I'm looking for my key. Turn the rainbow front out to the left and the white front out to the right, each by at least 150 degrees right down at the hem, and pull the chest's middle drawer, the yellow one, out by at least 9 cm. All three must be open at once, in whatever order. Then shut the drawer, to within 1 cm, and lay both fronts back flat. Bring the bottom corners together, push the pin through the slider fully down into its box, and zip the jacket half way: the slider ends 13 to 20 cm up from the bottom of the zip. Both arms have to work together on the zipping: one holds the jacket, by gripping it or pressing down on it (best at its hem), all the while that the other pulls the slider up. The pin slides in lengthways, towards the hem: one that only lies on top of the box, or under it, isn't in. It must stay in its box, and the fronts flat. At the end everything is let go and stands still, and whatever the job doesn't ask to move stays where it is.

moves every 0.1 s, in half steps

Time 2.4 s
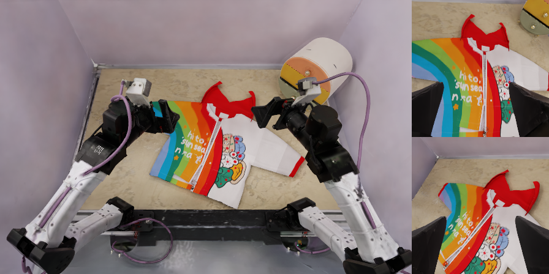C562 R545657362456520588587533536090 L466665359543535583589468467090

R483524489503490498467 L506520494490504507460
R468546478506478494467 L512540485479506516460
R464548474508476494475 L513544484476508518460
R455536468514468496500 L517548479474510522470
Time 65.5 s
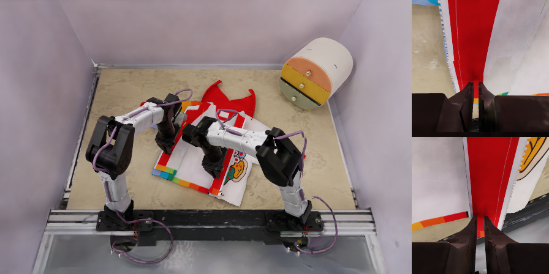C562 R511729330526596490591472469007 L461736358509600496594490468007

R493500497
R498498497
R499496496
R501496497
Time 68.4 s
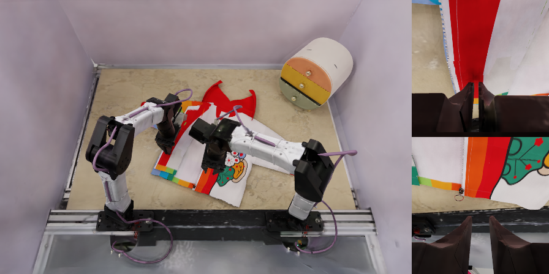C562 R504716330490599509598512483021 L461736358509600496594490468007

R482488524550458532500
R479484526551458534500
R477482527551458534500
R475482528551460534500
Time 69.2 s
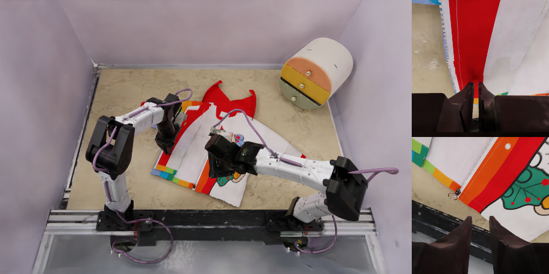C562 R506719330463588529592529527021 L461736358509600496594490468007

R471474529553458537500
R469474525553458537500
R467470522551458538500
R466468520550458539500
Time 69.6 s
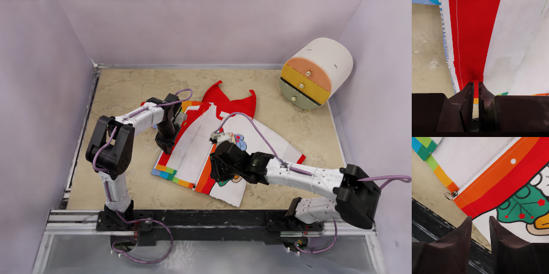C562 R507721330450579535582530549021 L461736358509600496594490468007

R467466519551456541500
R467466519551456541500
R468464521552456542500
R468462521552456542500
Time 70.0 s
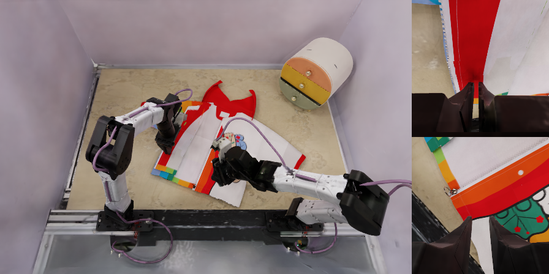C562 R507724330437570535570530565021 L461736358509600496594490468007

R469458518552456542500
R469456515553456544500
R471454514553454544500
R473454513556454545500
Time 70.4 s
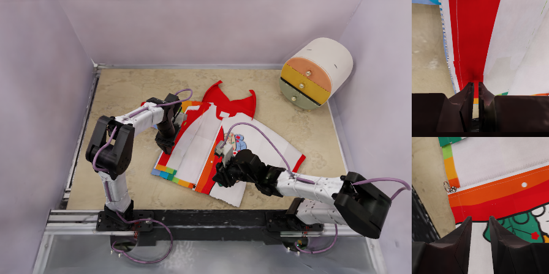C562 R507726330425558531553526581021 L461736358509600496594490468007

R472454512556454545500
R474462508556452545500
R476466504555452543500
R477468505550460539500
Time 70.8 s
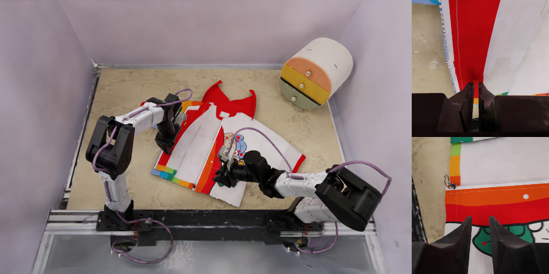C562 R507729331414545524535518592021 L461736358509600496594490468007

R476464504545468535500
R476460504538476532500
R480462506534482530500
R486464507529488526500
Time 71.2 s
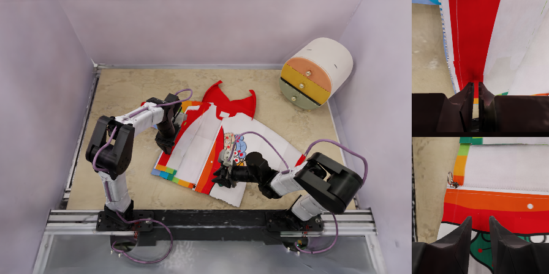C562 R505732331409537517522512597021 L461736358509600496594490468007

R489468505527490523500
R492468506525490524500
R492472506524492522500
R494472506522492519500
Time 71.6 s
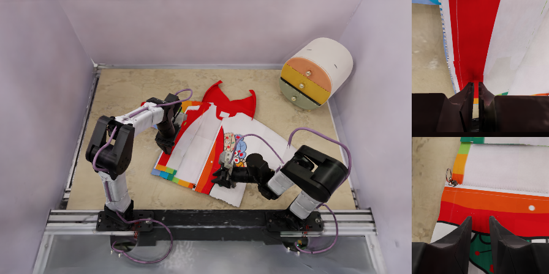C562 R505734331407533515519509598021 L461736358509600496594491468007

R493464504522494519500
R495462503518496517500
R497464502517496515500
R497466502516496513500
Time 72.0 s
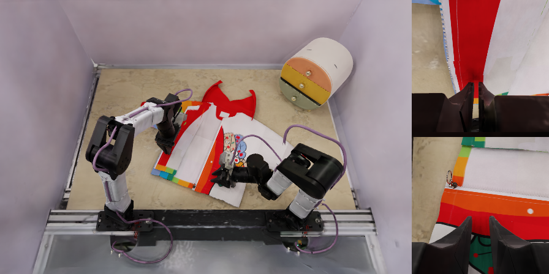C562 R504734331406531515518507598021 L461736358508600496594491468007

R498468501515496512500
R497468502513498513500
R496470505512498511500
R493470507512500511500
